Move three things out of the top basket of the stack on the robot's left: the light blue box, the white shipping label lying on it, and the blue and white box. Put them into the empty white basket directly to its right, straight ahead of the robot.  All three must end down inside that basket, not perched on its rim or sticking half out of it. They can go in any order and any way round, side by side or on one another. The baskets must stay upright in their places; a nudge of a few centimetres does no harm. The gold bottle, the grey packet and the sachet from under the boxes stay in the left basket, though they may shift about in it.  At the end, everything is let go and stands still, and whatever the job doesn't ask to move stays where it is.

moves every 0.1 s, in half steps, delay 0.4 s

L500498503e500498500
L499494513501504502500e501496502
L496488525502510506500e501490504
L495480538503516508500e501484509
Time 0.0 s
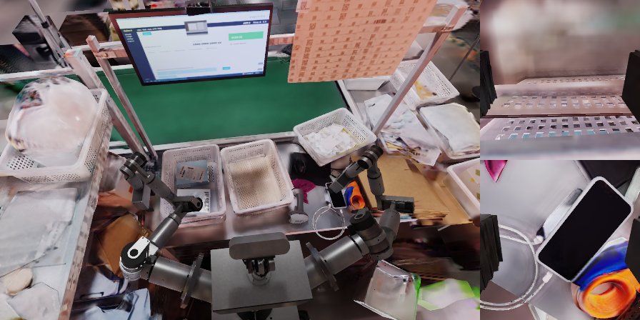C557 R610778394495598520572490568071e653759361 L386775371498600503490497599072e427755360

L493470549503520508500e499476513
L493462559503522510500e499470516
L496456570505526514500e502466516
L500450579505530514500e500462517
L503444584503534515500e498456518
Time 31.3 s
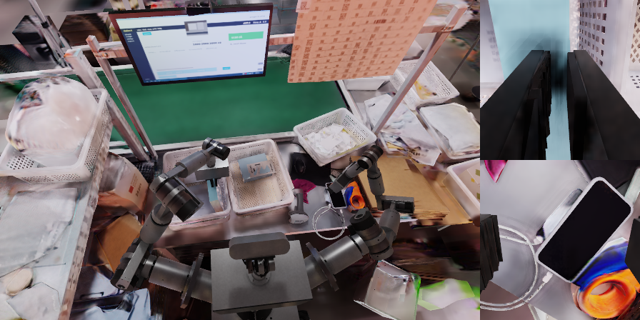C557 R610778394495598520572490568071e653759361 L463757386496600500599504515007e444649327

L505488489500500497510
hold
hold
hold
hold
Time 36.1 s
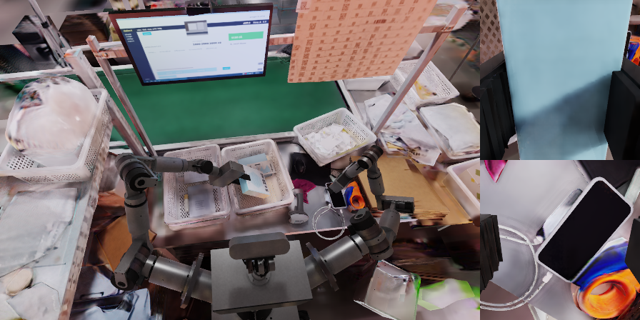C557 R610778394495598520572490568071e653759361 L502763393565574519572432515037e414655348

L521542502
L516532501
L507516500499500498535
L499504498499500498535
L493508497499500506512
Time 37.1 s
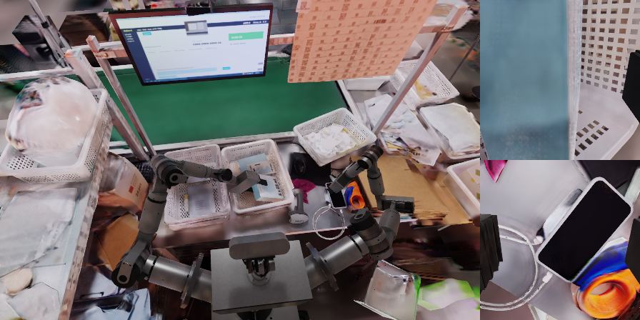C557 R610778394495598520572490568071e653759361 L518786396566572519571431515072e430674360

L489522498497500520500
L488524497497502520500
L487520499497502517500e532508482
L489518498498500514500
L494510499499500508500
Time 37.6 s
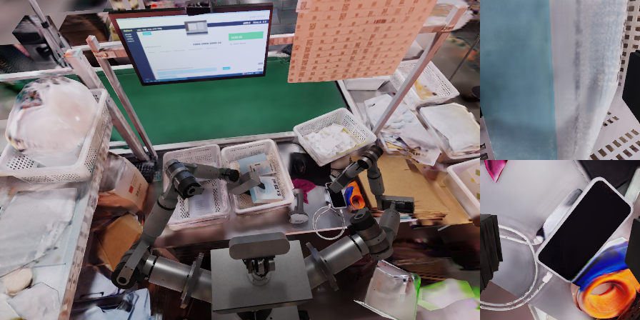C557 R610778394495598520572490568071e653759361 L514792395553583516582445518072e443672353

hold
hold
hold
hold
L490486497
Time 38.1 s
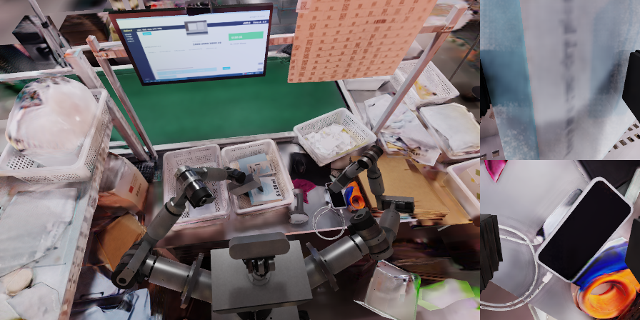C557 R610778394495598520572490568071e653759361 L512797394542590514588456518072e451673348

L483472493
L479440495499500506500
L478412496498500511500
L465392496499500516500
L451382493498500518500e468432449
L440392491497500517500e454436459
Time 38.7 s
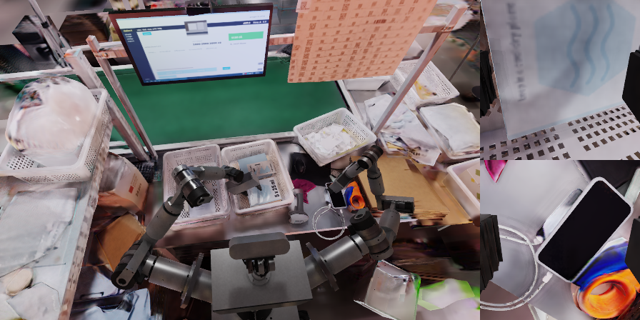C557 R610778394495598520572490568071e653759361 L509792394541590513588457519072e449669346

L431404486498502514500
L444432491500500510500
L467458494500500507500
L486482498
L498496501e491498504
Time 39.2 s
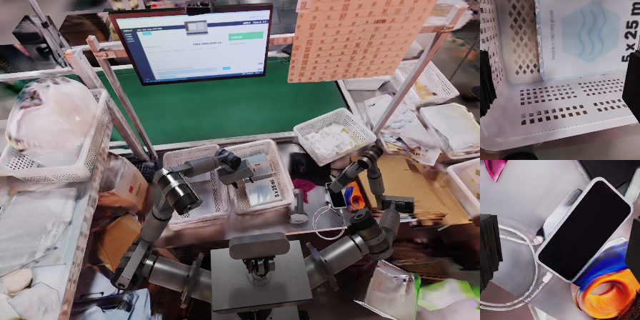C557 R610778394495598520572490568071e653759361 L496764391527596510594472520072e443653334

Le492500506
hold
hold
hold
hold
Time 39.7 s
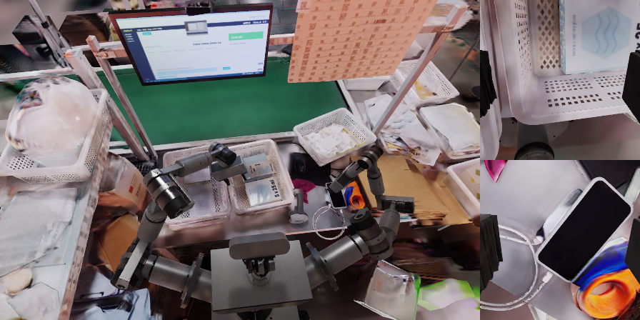C557 R610778394495598520572490568071e653759361 L489756390522597511595476520072e439648329

hold
hold
hold
hold
hold
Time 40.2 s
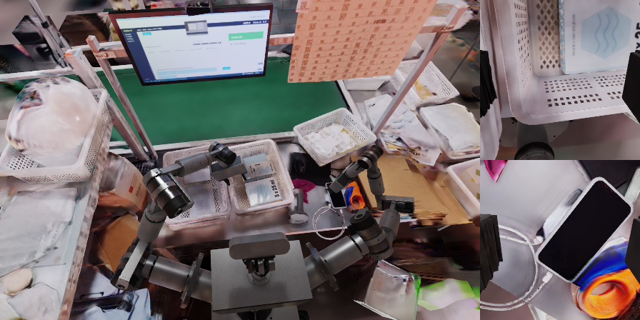C557 R610778394495598520572490568071e653759361 L489756390522597511595476520072e439648330

hold
hold
hold
hold
hold
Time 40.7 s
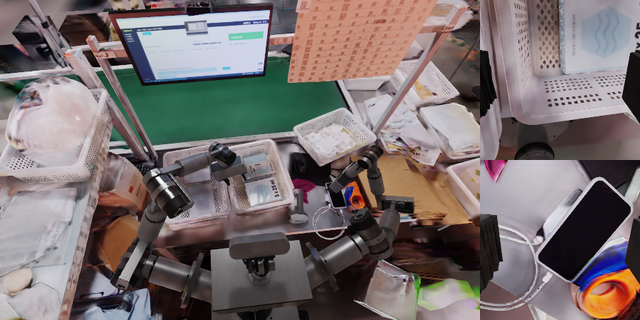C557 R610778394495598520572490568071e653759361 L489756390522597511595476520072e439648330

done
